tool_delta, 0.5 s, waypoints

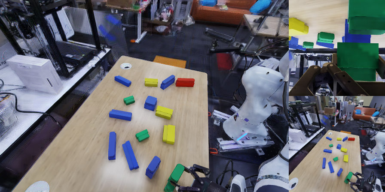R 150 578 152, -69 45 56, -62 1 -78, 63. Camera 686, 3 72 69, 100 -5 0

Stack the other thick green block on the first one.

R512515501496498499460
